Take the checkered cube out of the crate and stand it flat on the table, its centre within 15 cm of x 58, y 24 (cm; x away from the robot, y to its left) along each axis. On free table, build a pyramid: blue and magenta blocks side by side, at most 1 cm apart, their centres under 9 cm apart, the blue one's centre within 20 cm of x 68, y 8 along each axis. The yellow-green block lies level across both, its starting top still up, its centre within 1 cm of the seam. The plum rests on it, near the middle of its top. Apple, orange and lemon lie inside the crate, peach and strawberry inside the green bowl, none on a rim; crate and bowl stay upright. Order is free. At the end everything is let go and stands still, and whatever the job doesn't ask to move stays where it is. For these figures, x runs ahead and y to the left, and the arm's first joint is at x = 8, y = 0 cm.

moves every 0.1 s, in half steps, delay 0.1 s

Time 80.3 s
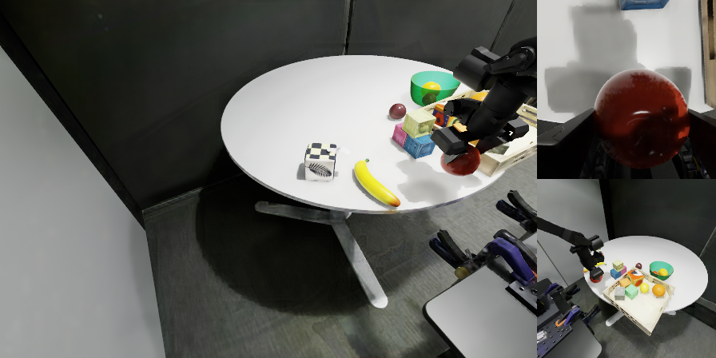C545 R608609368496599511597501524067

R616456570499504498490
R616464572
R617474574499502498490
R617478574499504498490
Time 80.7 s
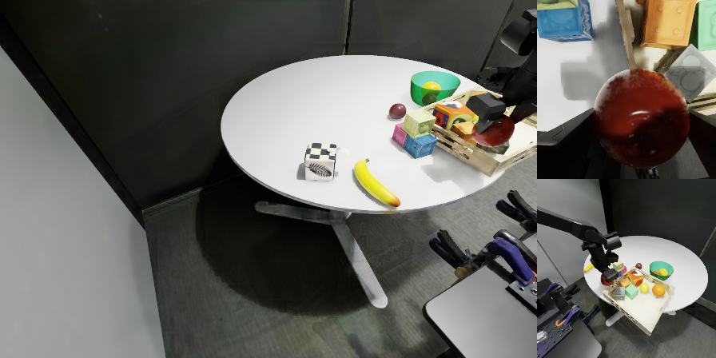C545 R628602381497599511598501522067

R617486574
R618492576502504499490
R617514574
R614532571502504499490
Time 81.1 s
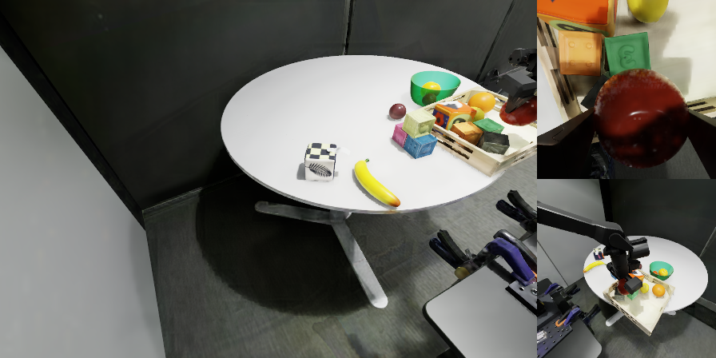C545 R655601398497599511598500519067

R587556557
R564572543
R533570524
R515558513
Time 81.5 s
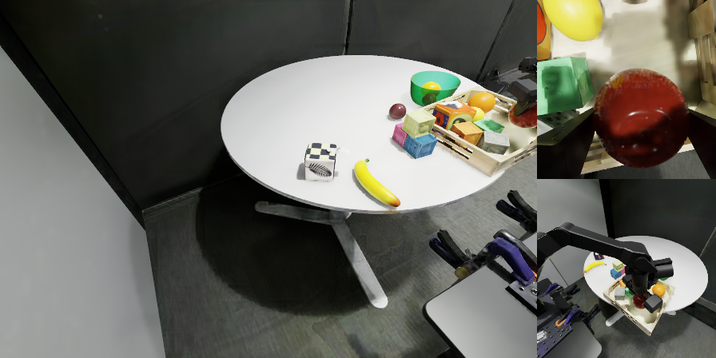C545 R669615406497599511598501518067

R504544505
R501534502
R500524500
R500520500
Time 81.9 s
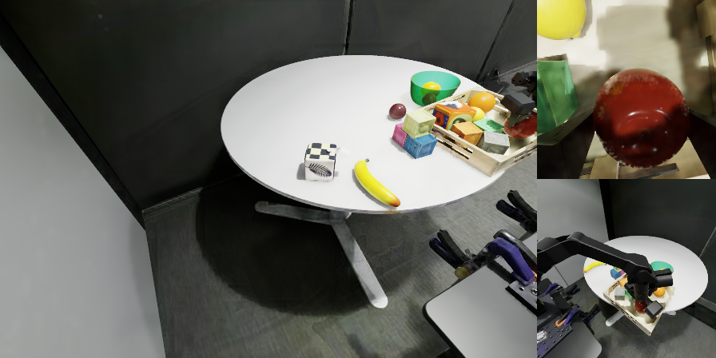C545 R669622407497599511598501518067

R500510500500500500519
R500504500500500500519
R500502500500500500519
hold
